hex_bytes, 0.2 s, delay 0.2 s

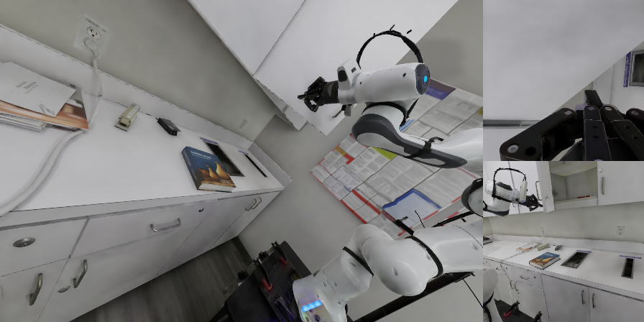R 191 -167 696, -35 38 85, 40 89 -23, 1. Camera 356, 22 29 93, 80 -60 0

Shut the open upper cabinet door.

8047FC7FF800800800FEB
